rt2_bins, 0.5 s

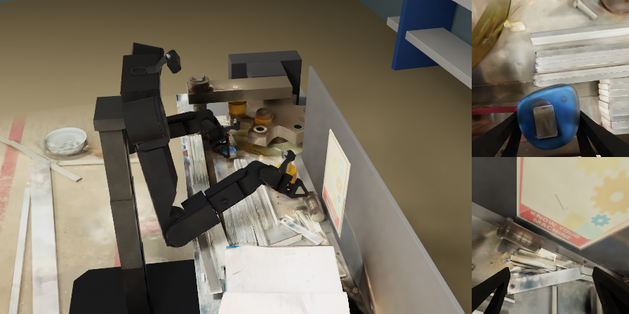R 477 -151 171, 79 9 -60, 34 -89 31, 93. L 288 237 85, 45 -4 -89, -7 -100 1, 55. Camera 68 -1545 1286, 12 82 -56, 99 -14 0

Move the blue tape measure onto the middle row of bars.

0 139 153 117 93 155 154 65 129 78 137 128 127 100 218
